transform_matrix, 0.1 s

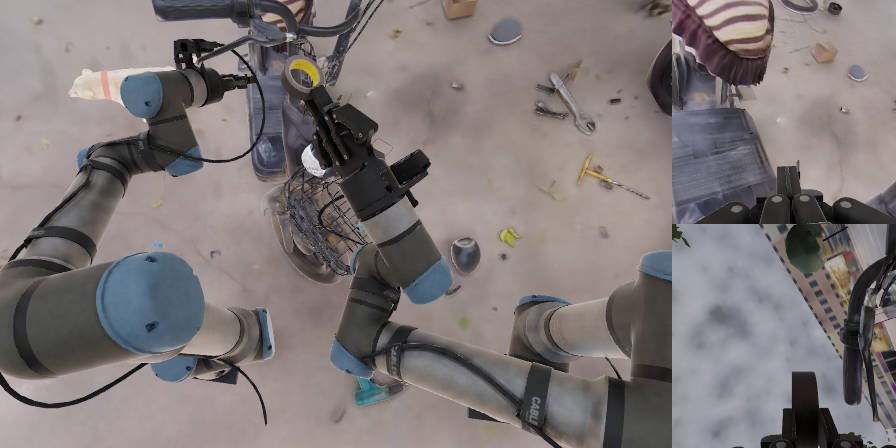R 389 77 1077, 73 59 35, 1 50 -87, 18. L 658 336 773, 70 -27 -66, -13 -96 26, 1. Camera 89 -11 1489, 29 9 -95, 12 -99 -6
right matrix: 0.686 0.010 0.728 0.389 -0.633 0.502 0.589 0.077 -0.359 -0.865 0.351 1.077; gripper: 0.018
left matrix: 0.699 -0.126 0.704 0.658 0.102 -0.957 -0.273 0.336 0.708 0.262 -0.656 0.773; gripper: 0.001

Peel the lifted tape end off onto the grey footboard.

right matrix: 0.686 0.011 0.728 0.389 -0.634 0.501 0.589 0.077 -0.358 -0.865 0.351 1.077; gripper: 0.000
left matrix: 0.755 -0.061 0.653 0.725 0.217 -0.916 -0.336 0.361 0.619 0.396 -0.678 0.693; gripper: 0.000
